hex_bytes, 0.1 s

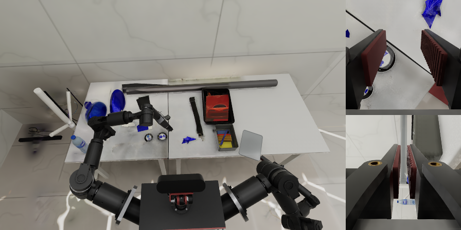R 577 1198 430, -69 -6 72, -5 100 3, 7. L -55 1078 614, 27 94 21, 61 0 -79, 39. Camera 1289, -2 83 55, 100 3 0

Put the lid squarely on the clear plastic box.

8037DF82F817715812F67800800800800800800884
